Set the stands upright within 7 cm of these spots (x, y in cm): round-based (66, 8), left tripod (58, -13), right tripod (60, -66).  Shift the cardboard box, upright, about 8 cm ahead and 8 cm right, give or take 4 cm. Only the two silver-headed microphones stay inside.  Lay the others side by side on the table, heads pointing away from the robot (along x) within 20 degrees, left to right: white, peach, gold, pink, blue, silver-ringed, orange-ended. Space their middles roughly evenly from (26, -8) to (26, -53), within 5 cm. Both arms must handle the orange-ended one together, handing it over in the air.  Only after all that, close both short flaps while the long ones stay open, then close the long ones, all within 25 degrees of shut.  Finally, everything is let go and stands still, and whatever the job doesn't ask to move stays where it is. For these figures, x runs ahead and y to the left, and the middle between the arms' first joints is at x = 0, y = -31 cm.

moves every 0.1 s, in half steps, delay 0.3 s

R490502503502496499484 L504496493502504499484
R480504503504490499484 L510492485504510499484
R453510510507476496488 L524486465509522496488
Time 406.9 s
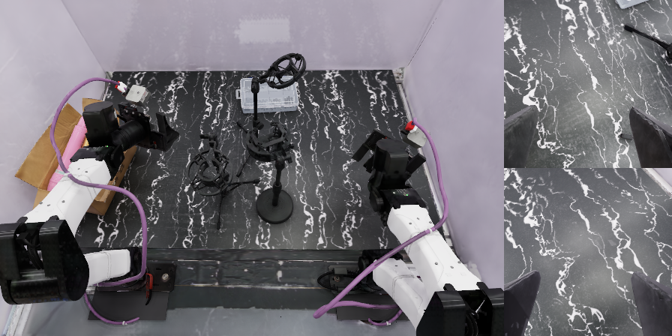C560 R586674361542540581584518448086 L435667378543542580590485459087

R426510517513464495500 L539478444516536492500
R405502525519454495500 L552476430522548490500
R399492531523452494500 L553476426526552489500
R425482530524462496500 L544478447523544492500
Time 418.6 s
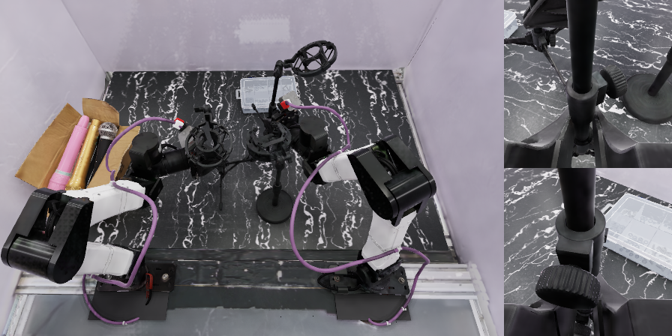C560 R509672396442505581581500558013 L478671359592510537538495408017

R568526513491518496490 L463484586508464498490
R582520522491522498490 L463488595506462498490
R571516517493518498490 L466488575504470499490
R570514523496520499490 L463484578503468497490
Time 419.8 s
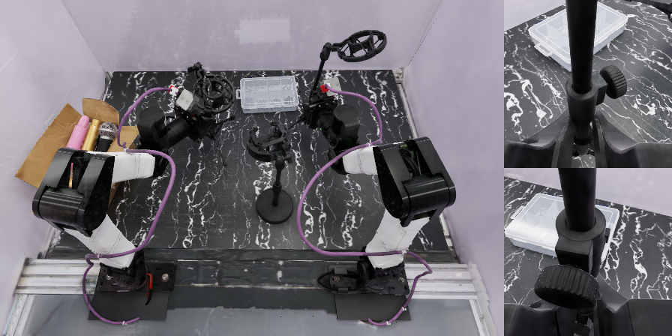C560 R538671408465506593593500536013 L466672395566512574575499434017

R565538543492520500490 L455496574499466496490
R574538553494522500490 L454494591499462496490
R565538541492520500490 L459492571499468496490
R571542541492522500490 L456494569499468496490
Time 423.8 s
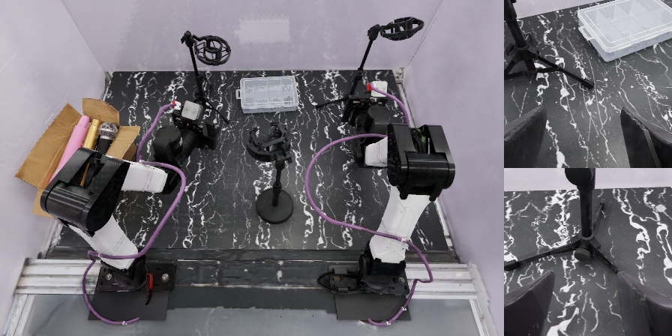C560 R581681416506510599600499494059 L463678391539511591592500461070

R479512412462482498500 L522528420489508507500
R476528407458480497500 L520536418487506507500
R473538391450480497500 L525546405484508510500
R477536405456482497500 L520546418484508510500
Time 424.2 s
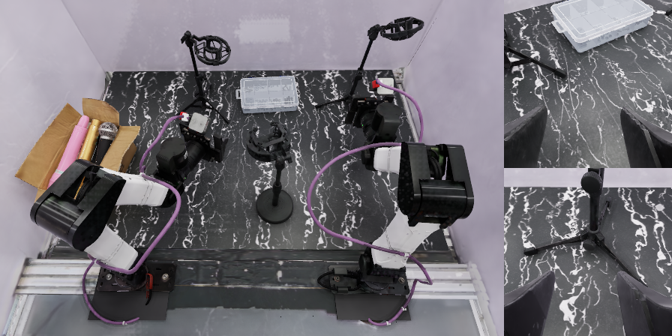C560 R578672407500516599600498500059 L471677381545511589589500455070

R475532403456482497500 L516544419484506510500
R475540399454480498500 L514550418482506511500
R473538389448480497500 L519556406481508513500
R476532403456482497500 L514552420480506511500
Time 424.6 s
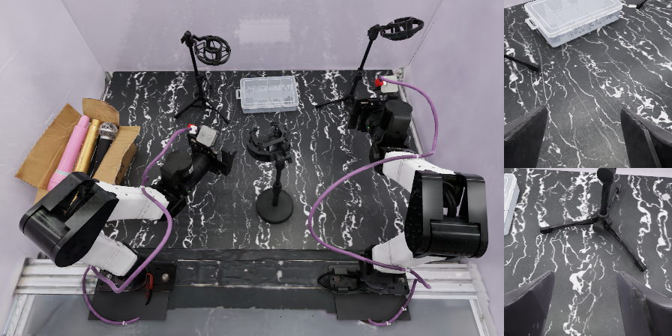C560 R576668397494526596600497507059 L478677370551511585586501448070

R477524405458482499500 L509552423481504513500
R476518409458482499500 L508556421481504513500
R476514401456480499500 L513560410481506515500
R478510415465482499500 L508560421483506515500
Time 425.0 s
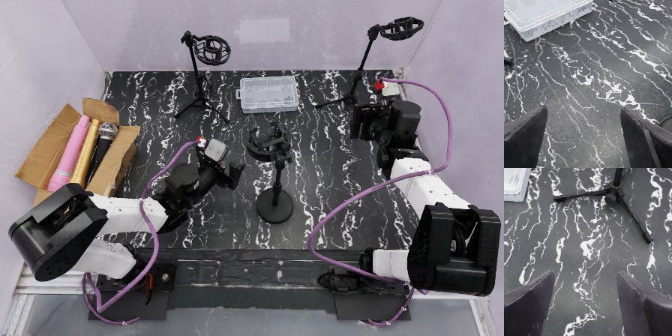C560 R574666386488539591599497514059 L484677359557513581582501442070

R481516427468484498500 L503558427483504515500
R483528436469486500500 L503558427483502515500
R485530442471488499500 L511558414483504515500
R485524450475490500500 L503554427486504516500
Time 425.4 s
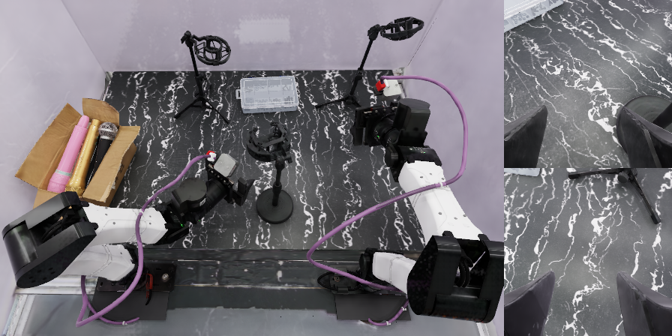C560 R572662377483548586598498520059 L491678348563516576577501437070

R487518460482492501500 L496556437486502516500
R490516470486492502500 L491554449488498516500
R490516476488494501500 L493552448488500516500
R490516478490494501500 L495548450490502515500
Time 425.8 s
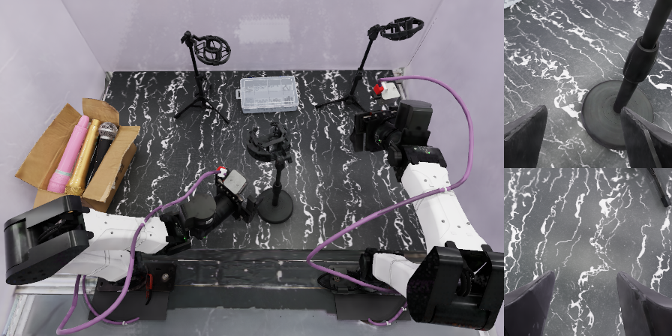C560 R571664372482555581597499523059 L498680336567519571573500431070

R493514481490494501500 L488548464490498517500
R492512484492494502500 L487544473492498517500
R493510487494496502500 L486542477492496517500
R496504493 L487538481493498514500
